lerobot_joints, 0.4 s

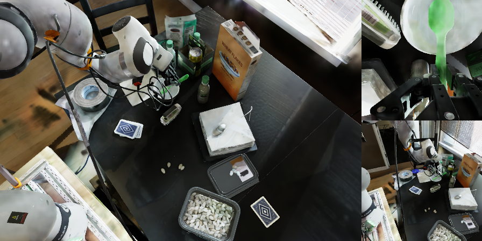R joints 42 38 -31 -117 -21 162 84, 644 92 111, 33 -34 -88, 69 72 -1, 17. Camera 233 -298 901, 33 29 -90, 66 -75 -1
{"j1.pos": 42.4, "j2.pos": 38.4, "j3.pos": -30.8, "j4.pos": -116.8, "j5.pos": -21.1, "j6.pos": 162.3, "j7.pos": 84.3, "grip.pos": 20}

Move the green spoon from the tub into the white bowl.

{"j1.pos": 42.1, "j2.pos": 41.4, "j3.pos": -30.3, "j4.pos": -116.4, "j5.pos": -20.9, "j6.pos": 165.3, "j7.pos": 85.5, "grip.pos": 0}
